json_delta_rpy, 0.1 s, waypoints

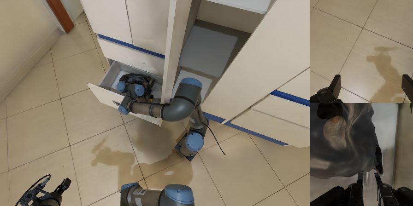R 518 -374 133, -30 -46 -84, -77 -40 49, 19. L 372 371 475, 49 2 -87, 2 -100 -1, 88. Camera 81 4 1301, 27 -30 -91, -74 -67 0

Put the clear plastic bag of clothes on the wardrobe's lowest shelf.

{"right": {"position": {"x": 7.5, "y": -0.7, "z": 2.3}, "rotation": {"roll": -2.4, "pitch": 1.2, "yaw": -0.8}, "grip": 0.41}}
